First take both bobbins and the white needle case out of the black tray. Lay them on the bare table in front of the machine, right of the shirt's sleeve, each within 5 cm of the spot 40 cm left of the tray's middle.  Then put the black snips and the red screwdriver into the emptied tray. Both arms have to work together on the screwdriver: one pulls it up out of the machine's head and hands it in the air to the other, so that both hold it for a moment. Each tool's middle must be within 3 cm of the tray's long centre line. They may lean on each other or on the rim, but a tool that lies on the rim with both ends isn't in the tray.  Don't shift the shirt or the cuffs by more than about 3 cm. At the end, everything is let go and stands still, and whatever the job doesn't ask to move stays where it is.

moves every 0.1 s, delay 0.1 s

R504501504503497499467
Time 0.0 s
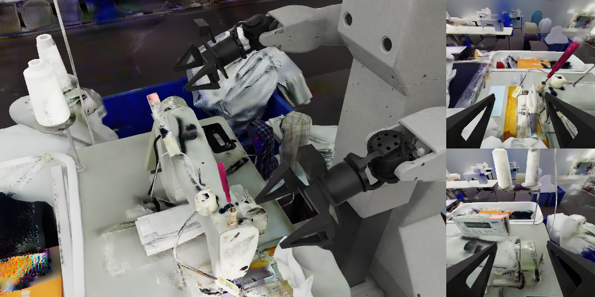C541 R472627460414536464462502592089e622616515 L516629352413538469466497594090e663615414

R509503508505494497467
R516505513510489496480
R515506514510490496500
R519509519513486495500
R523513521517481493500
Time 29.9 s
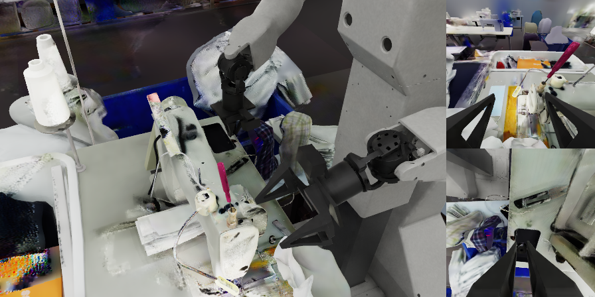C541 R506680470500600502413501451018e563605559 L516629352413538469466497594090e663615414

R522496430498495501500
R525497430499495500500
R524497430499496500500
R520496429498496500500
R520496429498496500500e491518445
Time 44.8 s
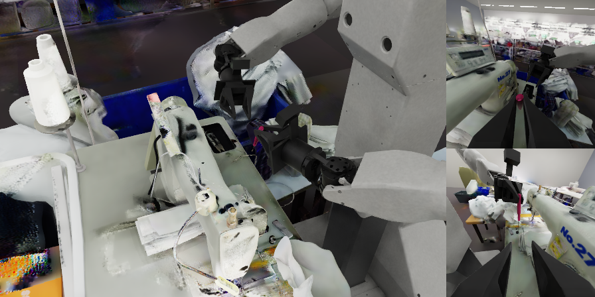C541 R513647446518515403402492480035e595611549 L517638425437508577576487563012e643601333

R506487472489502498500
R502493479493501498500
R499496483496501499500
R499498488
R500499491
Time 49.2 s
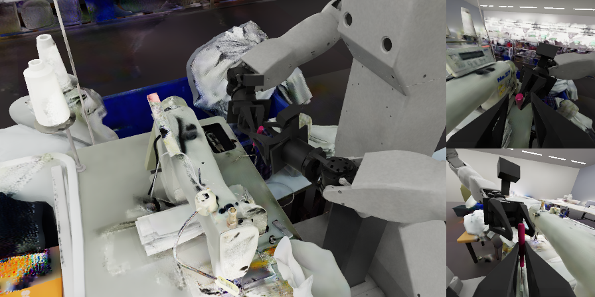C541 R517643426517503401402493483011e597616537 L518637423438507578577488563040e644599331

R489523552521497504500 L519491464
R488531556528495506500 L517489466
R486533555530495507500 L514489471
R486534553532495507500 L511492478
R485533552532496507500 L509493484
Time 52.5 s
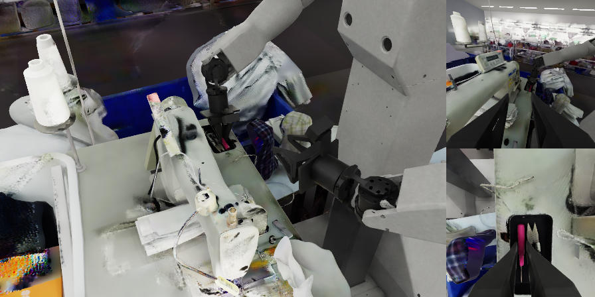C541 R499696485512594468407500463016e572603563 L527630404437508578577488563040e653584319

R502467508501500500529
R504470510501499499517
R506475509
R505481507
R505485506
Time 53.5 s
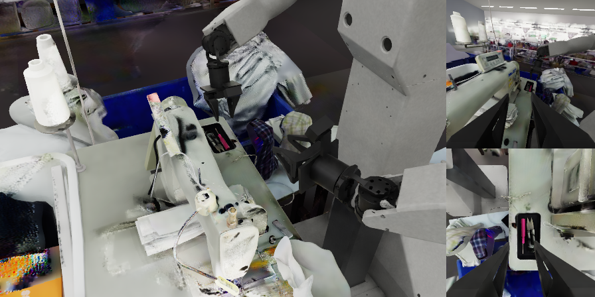C541 R499678488512594468407499462044e573596572 L527630404437508578577488563040e653584319

R502498502
R502499502
R502499502
R502500501
R501500501
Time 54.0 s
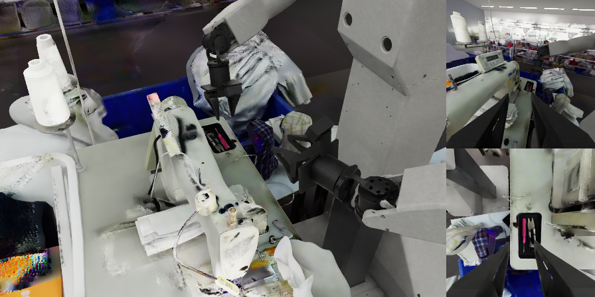C541 R500677488513594469407500462044e573595572 L527630404437508578577488563040e653584319

hold
hold
hold
hold
hold
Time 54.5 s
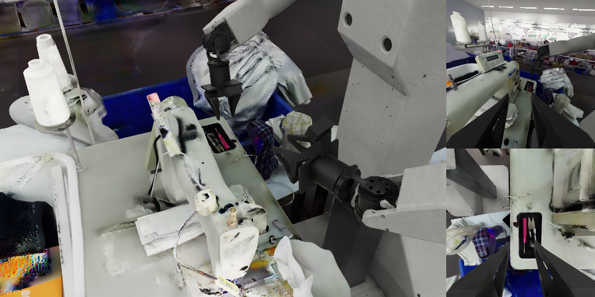C541 R500677488513594469407500462044e573595572 L527630404437508578577488563040e653584319

hold
hold
hold
hold
hold
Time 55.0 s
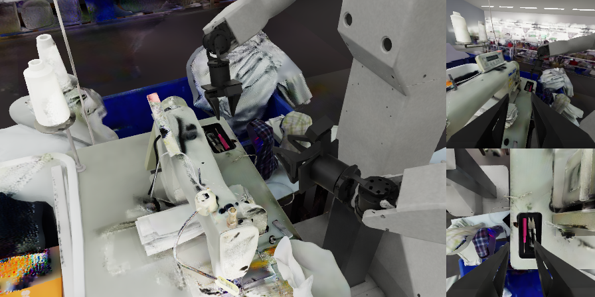C541 R500677488513594469407500462044e573595572 L527630404437508578577488563040e653584319

hold
hold
hold
hold
hold
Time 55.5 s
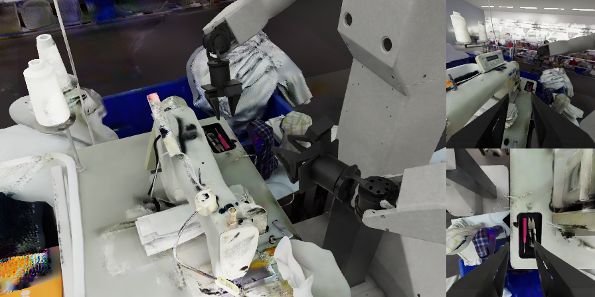C541 R500677488513594469407500462044e573595572 L527630404437508578577488563040e653584319

done
